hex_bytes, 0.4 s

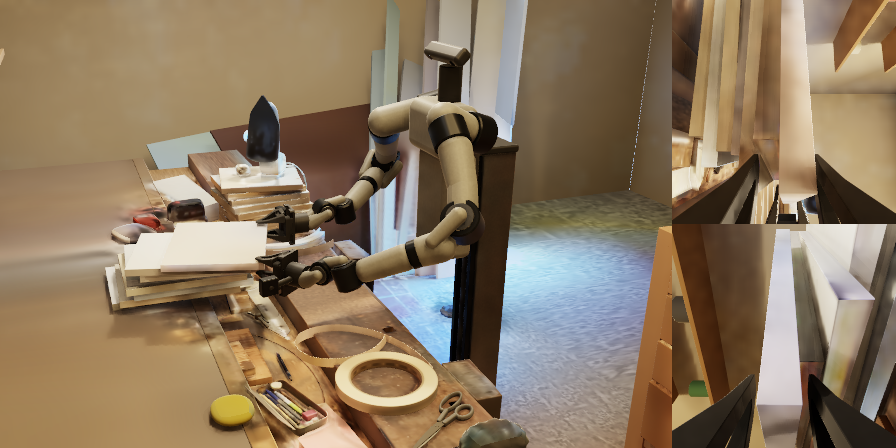R -208 714 1925, -93 0 -36, 0 100 1, 33. L -184 719 1675, -85 0 53, 0 -100 0, 34. Camera 913, 0 34 94, 100 0 0

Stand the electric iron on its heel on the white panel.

7FF80379080681680D9FE7F4807789800800800A05
